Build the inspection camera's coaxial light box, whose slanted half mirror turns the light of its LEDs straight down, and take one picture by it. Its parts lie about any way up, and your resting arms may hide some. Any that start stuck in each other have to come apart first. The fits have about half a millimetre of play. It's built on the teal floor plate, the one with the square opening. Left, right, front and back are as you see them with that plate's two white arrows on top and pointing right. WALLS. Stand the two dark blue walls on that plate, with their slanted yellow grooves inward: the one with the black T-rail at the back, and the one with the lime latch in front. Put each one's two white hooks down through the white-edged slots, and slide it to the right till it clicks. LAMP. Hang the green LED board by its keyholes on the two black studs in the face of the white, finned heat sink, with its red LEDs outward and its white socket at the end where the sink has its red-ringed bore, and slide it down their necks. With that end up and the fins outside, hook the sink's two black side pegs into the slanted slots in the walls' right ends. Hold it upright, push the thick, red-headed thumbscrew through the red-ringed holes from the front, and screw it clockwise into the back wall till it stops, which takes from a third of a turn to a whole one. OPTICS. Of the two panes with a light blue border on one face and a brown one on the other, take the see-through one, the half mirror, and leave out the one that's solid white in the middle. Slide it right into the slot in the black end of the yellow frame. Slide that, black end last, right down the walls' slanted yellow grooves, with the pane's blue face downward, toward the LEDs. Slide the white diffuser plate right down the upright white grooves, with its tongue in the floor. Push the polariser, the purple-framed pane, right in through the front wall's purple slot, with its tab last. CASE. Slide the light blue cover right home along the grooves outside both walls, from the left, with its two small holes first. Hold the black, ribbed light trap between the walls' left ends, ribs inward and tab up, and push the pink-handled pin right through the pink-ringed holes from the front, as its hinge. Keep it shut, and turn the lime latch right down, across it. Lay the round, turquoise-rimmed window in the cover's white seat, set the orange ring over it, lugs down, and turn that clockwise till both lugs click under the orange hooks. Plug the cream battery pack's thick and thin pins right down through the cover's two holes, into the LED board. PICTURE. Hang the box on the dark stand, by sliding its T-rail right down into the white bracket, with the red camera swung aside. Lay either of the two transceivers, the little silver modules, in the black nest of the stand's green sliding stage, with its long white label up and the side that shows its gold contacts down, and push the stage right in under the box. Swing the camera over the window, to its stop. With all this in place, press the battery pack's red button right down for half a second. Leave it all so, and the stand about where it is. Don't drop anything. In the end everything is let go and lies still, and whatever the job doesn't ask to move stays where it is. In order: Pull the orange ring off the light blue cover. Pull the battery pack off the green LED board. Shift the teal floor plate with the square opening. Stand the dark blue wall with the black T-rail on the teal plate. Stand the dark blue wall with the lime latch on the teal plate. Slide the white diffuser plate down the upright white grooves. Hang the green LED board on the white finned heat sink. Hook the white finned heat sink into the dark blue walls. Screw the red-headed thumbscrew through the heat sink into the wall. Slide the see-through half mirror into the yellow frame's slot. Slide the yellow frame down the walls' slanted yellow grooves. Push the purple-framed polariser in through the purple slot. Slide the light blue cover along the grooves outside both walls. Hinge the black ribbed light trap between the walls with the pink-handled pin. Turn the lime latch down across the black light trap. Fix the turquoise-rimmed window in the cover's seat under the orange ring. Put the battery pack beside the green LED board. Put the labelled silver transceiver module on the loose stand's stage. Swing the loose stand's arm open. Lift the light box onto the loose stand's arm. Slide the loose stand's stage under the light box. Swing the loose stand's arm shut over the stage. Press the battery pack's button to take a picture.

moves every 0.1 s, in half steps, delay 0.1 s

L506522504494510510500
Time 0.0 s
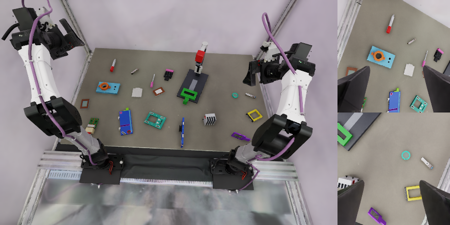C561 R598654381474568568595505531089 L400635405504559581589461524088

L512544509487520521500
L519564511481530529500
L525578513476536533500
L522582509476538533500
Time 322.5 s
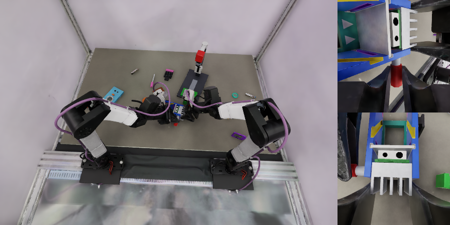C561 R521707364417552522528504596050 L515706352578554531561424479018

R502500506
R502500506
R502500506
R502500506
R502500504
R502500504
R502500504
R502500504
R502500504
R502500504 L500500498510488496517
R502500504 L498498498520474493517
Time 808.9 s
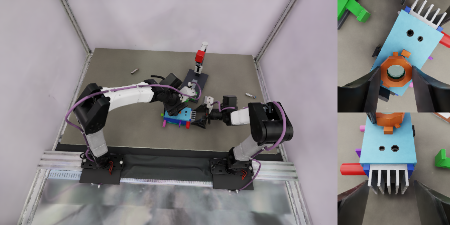C561 R534706357406528520521500598071 L513697363552584517531501405049

L500492500
L500492500
L500496500
hold
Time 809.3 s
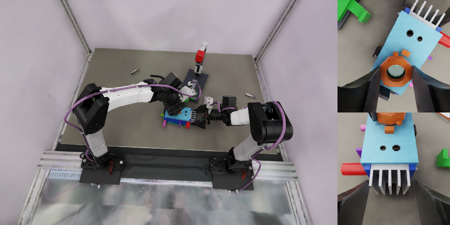C561 R534706357406528520521500598071 L513696363552583518531501405049

hold
hold
R500500500500500500465 L498504500
R500500500500500500465 L498508500498498498490
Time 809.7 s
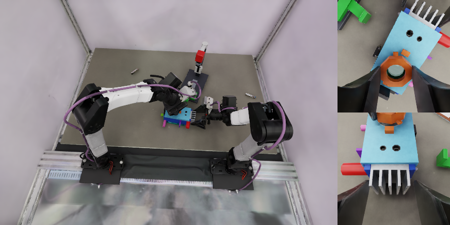C561 R534706357406528520521500598063 L513696363552583518531501405049

R500500500500500500473 L498508500
R500500500500500500487 L498506500
R500500500500500500487
R500500500500500500487
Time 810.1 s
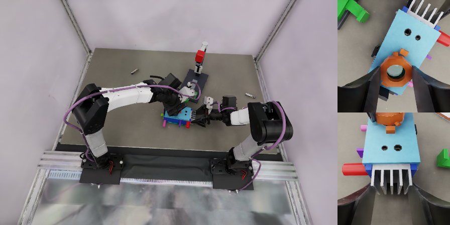C561 R534706357406528520520500598050 L513696363553583517531500405049

hold
L500502504
L500502506498496498490
L500502504
L500502504
L498504504
L498504504
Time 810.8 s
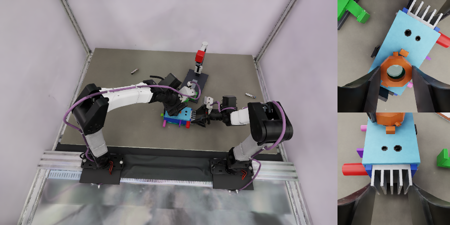C561 R534706357406528520520500598050 L513696363553583518532500405049

L498504504
L498502504
L498504504
L498504504
L498504504
L498502502
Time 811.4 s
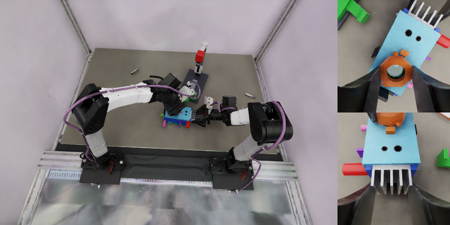C561 R534706357406528520520500598050 L513696363554582518532499405049

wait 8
L498506502
L498512504500498502490
L498510504
L498510502
L498510502
L498510504
L498510504
L498510504
L498510502
L498510502
L498508502
L498506500
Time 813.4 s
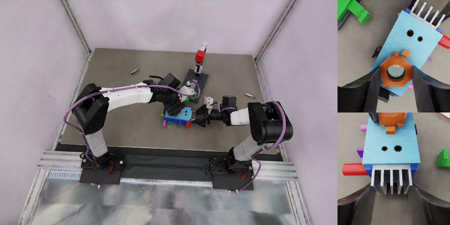C561 R534706357406528520520500598050 L513697364554582518533499406049

L498506500
L498506500
L500506500
L500506500
L500506500
L500506500
L500506498
L500506498
L500506500
L500506500498490502490
L500506502498480502490
L500508504498472502490
L500508504500468502490
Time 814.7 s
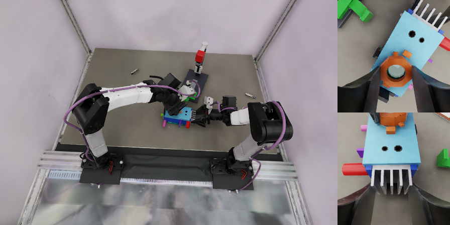C561 R534706357406528520520500598050 L513697364553582520539498408049

L498508506502474504490
L498508506502480504490
L498508504504488504490
L500508504504492502490
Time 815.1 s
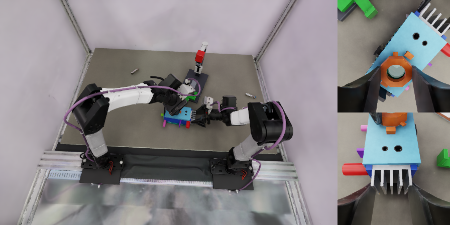C561 R534706357406528520520500598050 L513697364551583524547497412049

L500508504504496504490
L500508504504496504490
L500508504504496504490
L500508504504496504490
L500508504504498504490
L500508504504498504490
L500508504504498504490
L500508502504498504490
L500508502504498504490
L502508500504508506490
L504508498502518510490
L506508496501528514490
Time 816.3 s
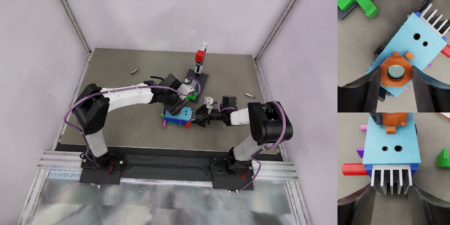C561 R534706357406528520520500598050 L513697364550583524548497412049

L510506492499536516490
L508506490499530512490
L506506492500524508490
L504506494502516504490
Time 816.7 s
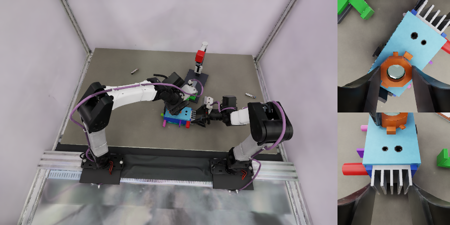C561 R534706357406528520521501598050 L513697364547586518539498408049

L502508494500512502490
L502508496500510502490
L500510496500510502490
L500508496500510502490
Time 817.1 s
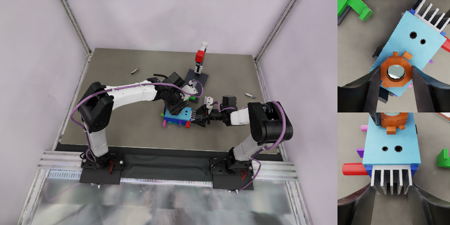C561 R534706357406528520521501598050 L513697364547586518537499407049

L500510496500508502490
L500508496500508502490
L500508498500508502490
L500508498500508502490
L500510496500508502490
L500508496500508502490
L500510496500508502490
L500510496500508502490
L500510498500508502490
L500508496500508502490
L500508496500508502490
L500510496500508502490
L500510500498504504507
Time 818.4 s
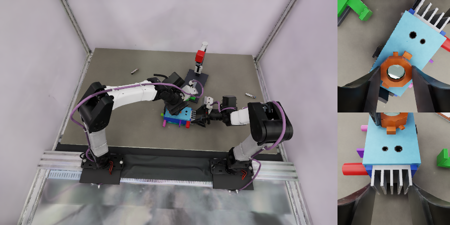C561 R534706357406528520521501598050 L513697364548586518536499407049

L502510502498502506500
L502510500498514506500
L502510498498524506500
L502510498500536504500
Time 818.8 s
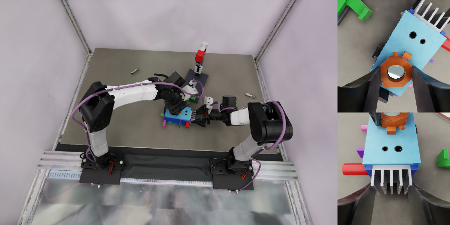C561 R534706357406528520521501598050 L513698364546587516535499406049

L504508496500542502500
L504508496500546502500
L504508494500548502500
L504508494500550502500
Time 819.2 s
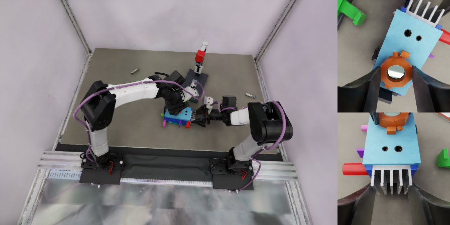C561 R534706357406528520521501598050 L514698364548588508519499402049

L502508494500550500500
L502508494500550500500
L502508494502550498500
L502508494502550498500
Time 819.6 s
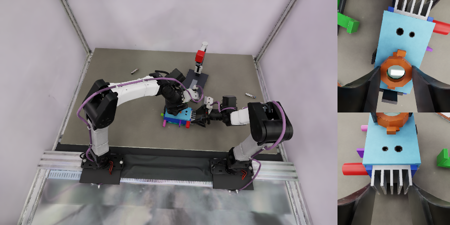C561 R534706357406528520521501598050 L514698363548588498498498400049

L502508492500550498500
L502508492500550500500
L502508492500550500500
L502508492500552498500
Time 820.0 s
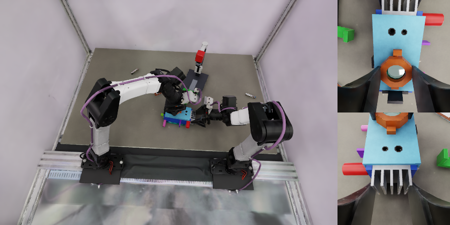C561 R534706357406528520521501598050 L514698363547588489481498402049

L502508492500552498500
L502508494500542498500
L500508492502534498500
L500508490502528498500
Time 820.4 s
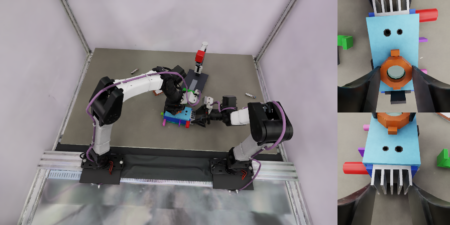C561 R534706357406528520520501598050 L514698363545588483470497405050

L500508490502524498500
L500508490502522498500
L500508490502522498500
L500508490502520498500
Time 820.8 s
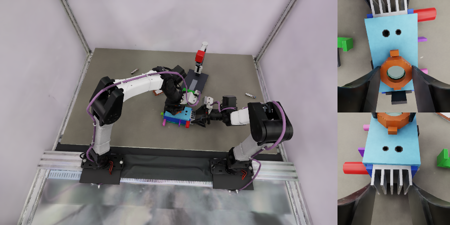C561 R534706357406528520520501598050 L514698363545588483468497405050

L500508490502520498500
L500508490502520498500
L500508492502520498500
L500508492502520498500
L500508492502518498500
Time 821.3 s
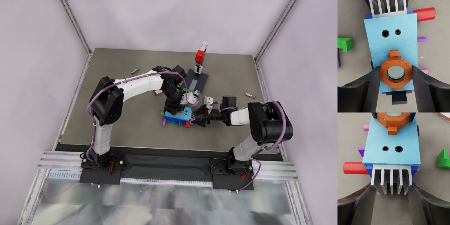C561 R534706357406528520520501598050 L514698363545587482467498406050

L500508492502518498500
L500508492502518500515
L500508492502516500515
L498508492500514500512
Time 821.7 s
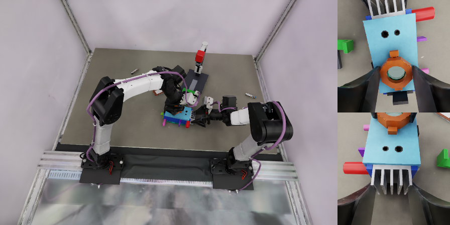C561 R534706357406528520520500598050 L515698363545587481463500407063

L496508490498508502500
L496508490496506502500
L496508490496504502500
L496508490496504502500
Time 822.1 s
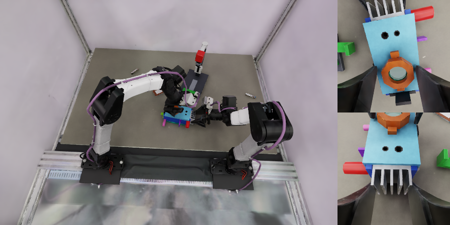C561 R534706357406528519520500598050 L515698363546587481461500408064

L496508490496504504500
L496508490496504504500
L496508490496504504500
L496508490496504504500
L496508490
L496508490
L496508490
L496508490
L496508490
L496508490
L496508490
L496508490
L496508490
R500500500500500500517 L496508490
R500500500500500500517 L496508490
R500500500500500500515 L496508490
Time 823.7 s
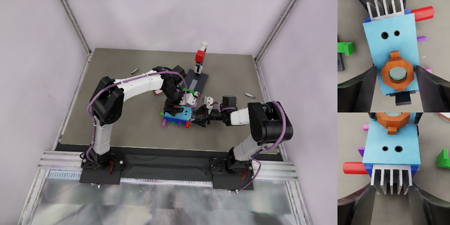C561 R534706357406528520521500598064 L515698363546587481461500408064

L496508490
L496508490
L496508490
L496508490
L496508490
L496508490
L496508490
L496508490
L496508490
L496508490
L496508490
L496508490
L496508490
L496508490
L496508490
L496508490
L496508490
R514484495 L496508490
R528470493 L496508490
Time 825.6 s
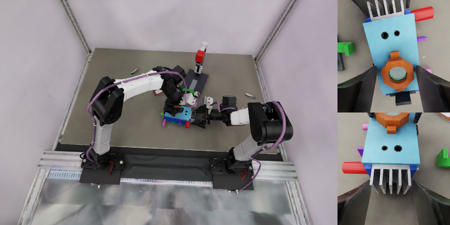C561 R534707357406529519520501598065 L515698363546587481461500408064

R540456494500500500500 L496508490
R544442502502502500500 L496508490
R542444502494504494500 L496508490
R538454496483506489500 L496508490
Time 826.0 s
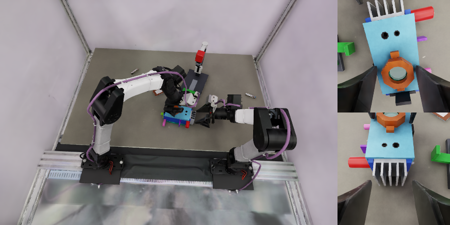C561 R540700357407530521522500597065 L515698363546587481461500408064

R538460496471510481500 L496508490
R540464500463514474500 L496508490
R546472502458518468500 L496508490
R550476502454522464500 L496508490
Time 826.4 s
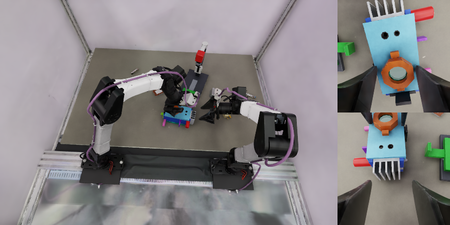C561 R544693359410539520526511596065 L515698363546587481461500408064

R554482499454524462500 L496490490
R556484499452526460500 L496470490
R556488499450526458500 L486458501498498502500
R558492499450528458500 L474446507500490502500
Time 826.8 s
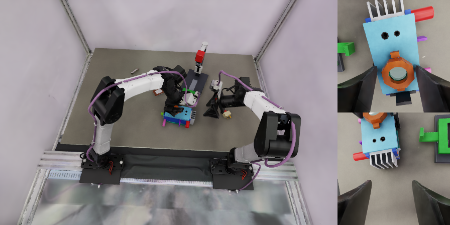C561 R550689361420556520537521591065 L515698363544587480461499408064

R558500497450528456500 L455430520502476502500
R558502497450528456500 L439414533506464500500
R558504497452528454500 L451414526506468498500
R556506499454526454500 L469414515508478494500
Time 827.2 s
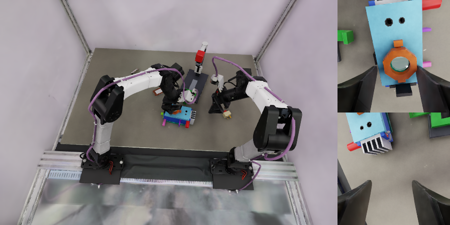C561 R557688363433573515551530580065 L509696367543589483471496404064

R556510497456524452500 L484426501508488494500
R558512499460524452500 L492438492506492494500
R558516499462524450500 L494442490504494494500
R560520499463524448500 L495440488504494494500
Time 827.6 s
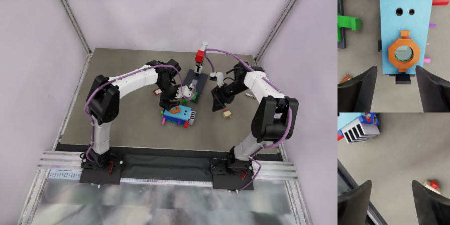C561 R563691365450586506564533569065 L507694369543589487475498403064

R560524501465522446500 L495444488504496494500
R562526503465522446500 L500452492506498494500
R564530505467520443500 L502466496504500494500
R564532507469520443500 L504486500
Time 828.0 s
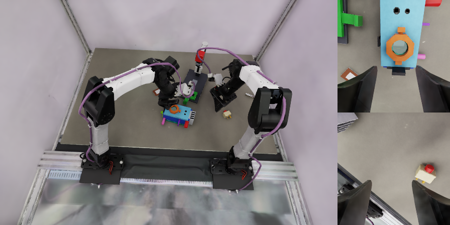C561 R570696366469595494576528559065 L506687368546588490477501403064

R562532505473518443500 L504502502
R558526505477516447500 L504510500
R552520504484512453500 L504510500
R546512504488510459500 L504508500
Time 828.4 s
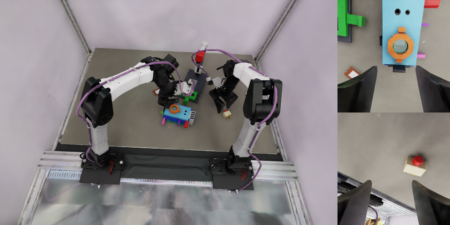C561 R576702367489598483584518551065 L506686368547588490477501403064

R540508504490508462500 L502508500
R534504506492506468500 L504508500
R530502507493506470500 L502508502
R530502505493506472500 L502508500
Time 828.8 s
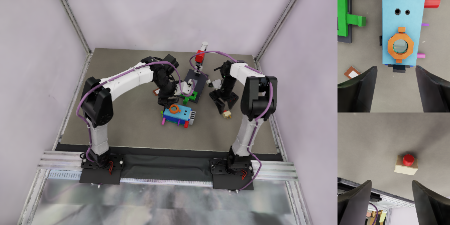C561 R579706368500598479587510548065 L506686368547588490477501403064

R530502505493506472500 L502508500
R526500503495504476500 L504508500
R522496501495502480500 L504506500
R518490501497502484500 L502504500
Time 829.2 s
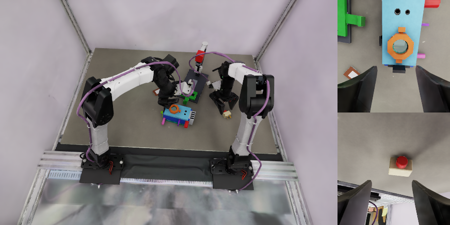C561 R581707368505597476588507547065 L506687368546588489477500403064

R516488501497502486500
R514488501497502486500
R514490499497502488500
R512492499498500490500
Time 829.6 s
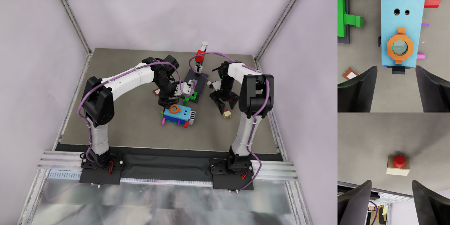C561 R582707368508597476589504546065 L507687368546588489477500403064

R508494498498500492500
R504496498
hold
hold
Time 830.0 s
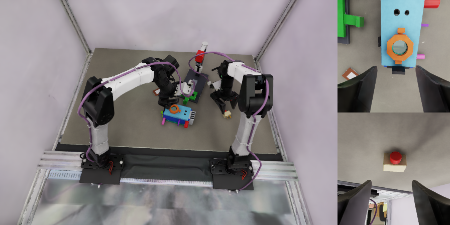C561 R583706368512596475589501546065 L507687368546588489477500403064

hold
hold
R502518504500508502496
R504534506500516502500
R506544508500520502500
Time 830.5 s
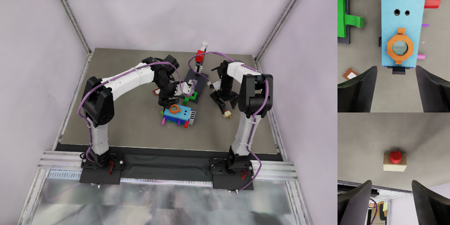C561 R583707368512596474589501545062 L507687368547588489477500403064

R507546512504520502500
R507536514506518504500
R505530512508514504500
R502528506506510504500
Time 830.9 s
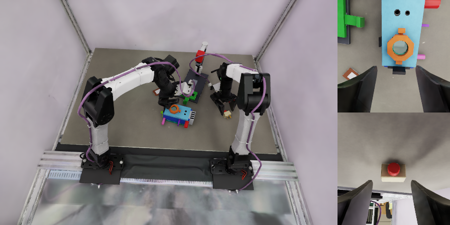C561 R584712369511596473592500539062 L507687368547588489477500403064

R500530504504506504500
R500534498502506504500
R502534496500504504500
R502534494500504504500
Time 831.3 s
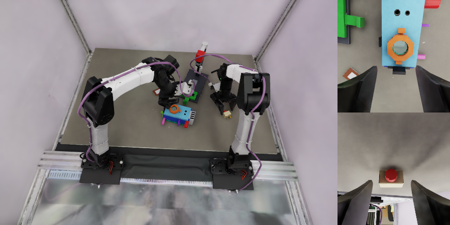C561 R584714370511596474592499538062 L507687368547588489477500403064

R502526496
R502522496500504504500
R502518494500504504500
R502516494500504504500
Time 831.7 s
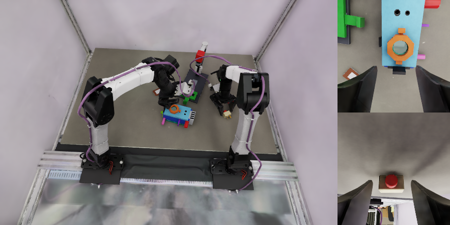C561 R584716370511596474592499538062 L507687368547588489477500403064

R502514494
R502514494
R502512494
R500508498
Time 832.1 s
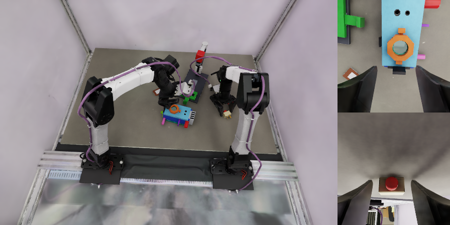C561 R584717369510596474593500537062 L507687368547588489477500403064

R500504500
hold
hold
hold
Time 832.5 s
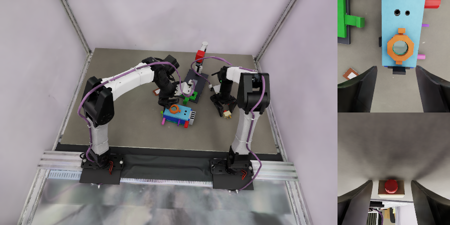C561 R584717370509596475593501536062 L507687368547588489477500403064

hold
R500496500
R498492502
R498494500
R498494500
R498494500
R498494502
R498494502
R498494502
R498494502
R498494502
R500494504
R500496504
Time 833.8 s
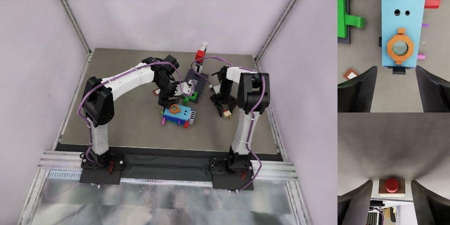C561 R584717369509596474593501536062 L507687368547588489477500403064

hold
hold
hold
R500500500500500500463
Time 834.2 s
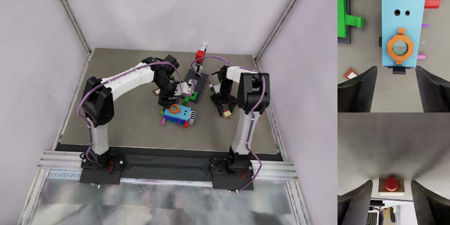C561 R584717370509596474593501536062 L507687368547588489477500403064

R500500500500500500463
R500500500500500500473
R500500500500500500488
R500500500500500500488
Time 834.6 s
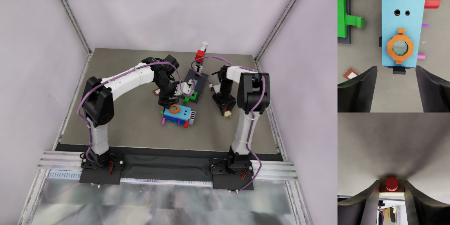C561 R584717370509596474593501536038 L507687368547588489477500403064

R500500500500500500488
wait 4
R500478500 L512486499495496486500
R498456502 L524470501491494472500
R488440503508500508490 L534468498486494457500
R476432503517500513490 L538470502484492449500
R458424500527498523490 L534480500481492445500
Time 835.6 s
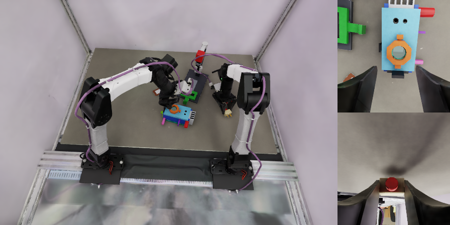C561 R583713370507597475593502536038 L509685367558580486477500403064

R444414501535496528490 L536486498481494443500
R434416495540492534490 L534488494481498441500
R424424496542490538490 L532484494483502439500
R422430498544486540490 L526494493485504439500
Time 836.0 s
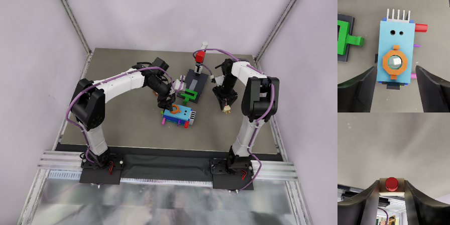C561 R576700370495599491593508536038 L511687364575564481479495402064

R420432502546484540490 L520508489487508439500
R420430502548482542490 L516504493492506454500
R420428502548480542490 L518490503498506468500
R422430498550476542490 L521472513503502478500
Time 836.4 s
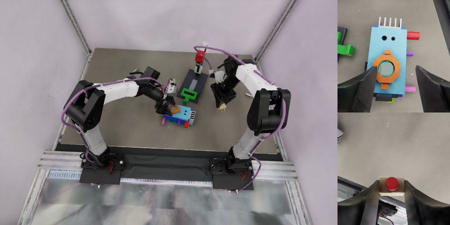C561 R567689367478597508589516542038 L511691361585546476477493403064

R422432496550474542490 L517474513501502484500
R420444500550472542490 L510484510500500490500
R418450508550472542490 L506488506498500494500
R415470524552470540490 L502492506
